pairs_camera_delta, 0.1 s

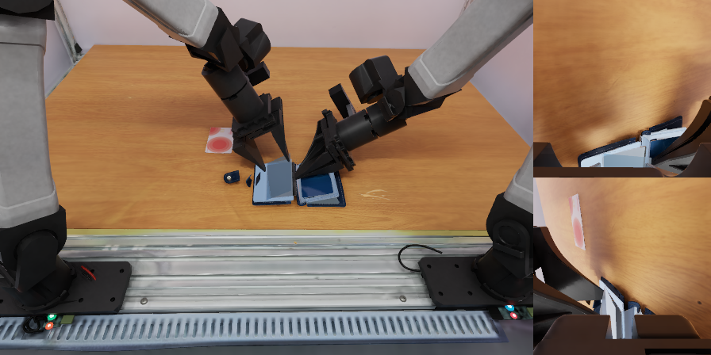R 62 -6 571, -83 39 40, 56 60 57, 0. L 14 -30 586, 49 62 62, 87 -34 -34, 47. Camera 425, 2 -70 -71

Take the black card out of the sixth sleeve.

R: position x=-5 y=-1 z=-3 rotation rx=-0.1 ry=-1.8 rz=+1.1 | L: position x=-1 y=-1 z=-2 rotation rx=-0.8 ry=+2.8 rz=-2.8 grip=-4
